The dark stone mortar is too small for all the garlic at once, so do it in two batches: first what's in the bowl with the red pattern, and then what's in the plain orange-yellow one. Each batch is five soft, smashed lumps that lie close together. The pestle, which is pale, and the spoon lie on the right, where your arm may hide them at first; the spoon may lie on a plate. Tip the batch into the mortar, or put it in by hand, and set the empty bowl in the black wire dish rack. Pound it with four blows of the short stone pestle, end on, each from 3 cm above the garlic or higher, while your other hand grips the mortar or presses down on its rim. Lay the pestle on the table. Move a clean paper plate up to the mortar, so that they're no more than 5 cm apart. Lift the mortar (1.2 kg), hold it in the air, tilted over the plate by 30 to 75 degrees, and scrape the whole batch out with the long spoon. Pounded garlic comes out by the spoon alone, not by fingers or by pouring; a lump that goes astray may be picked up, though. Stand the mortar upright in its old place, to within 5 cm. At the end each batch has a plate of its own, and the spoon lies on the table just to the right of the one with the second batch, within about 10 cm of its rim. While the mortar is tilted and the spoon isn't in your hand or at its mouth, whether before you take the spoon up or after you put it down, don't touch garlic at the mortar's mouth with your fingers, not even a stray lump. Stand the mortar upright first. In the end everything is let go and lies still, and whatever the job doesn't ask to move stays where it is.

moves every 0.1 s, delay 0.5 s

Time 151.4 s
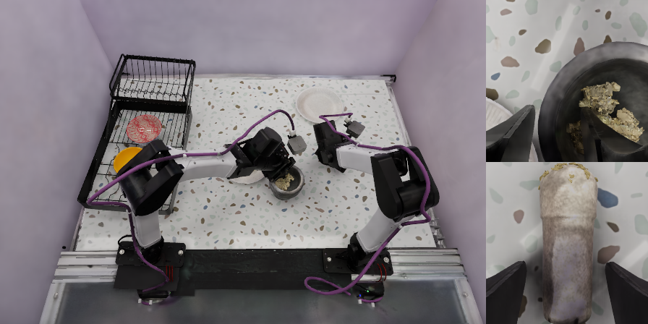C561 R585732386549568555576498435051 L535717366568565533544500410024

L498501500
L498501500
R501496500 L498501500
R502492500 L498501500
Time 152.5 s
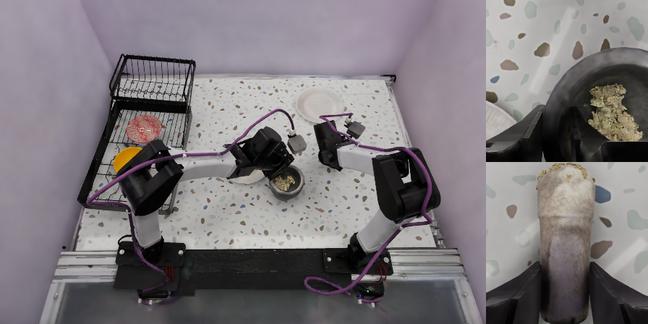C561 R586731383550569553576495435035 L535717366569564533543499410019

R483473485493507524490
R480475483492509527490
R478474483493509528490
R476473483494510529490
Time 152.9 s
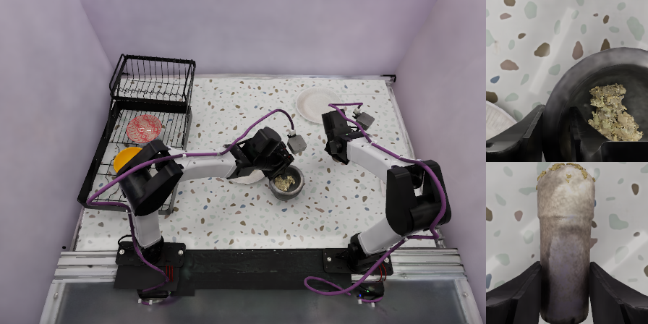C561 R586717384545573551575500434035 L535717366570564533543499410019

R475472484494510530490
R474471484494510531490
R473470484493509531490
R472470484493509531490
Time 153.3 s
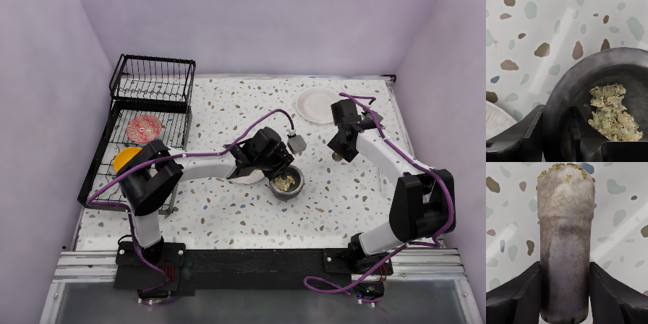C561 R584713378534584542570507429035 L535717366570564533543499410019

R471469484493509531490
R471468483493509532490
R470467483493509532490
R470466483494509532490
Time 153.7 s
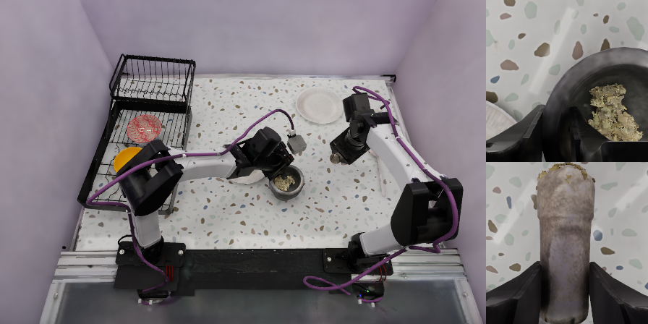C561 R579708372516593532560516422035 L535717366570564533543499410019

R469465483494508533490
R469465484493508533490
R468465483493508534490
R468465482492508535490
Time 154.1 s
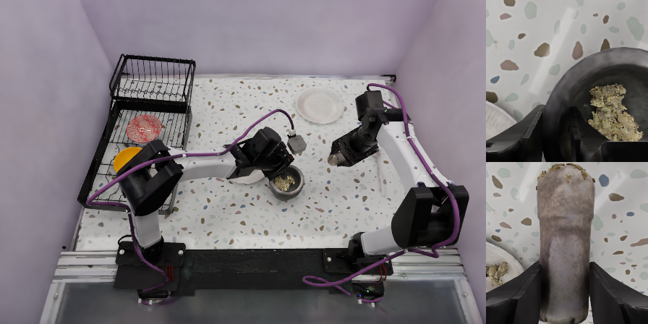C561 R574703365495597522548522415035 L535717366570564533543499410019

R467464481491509536490
R467465478490509536490
R466467476488508537490
R466467475488508537490
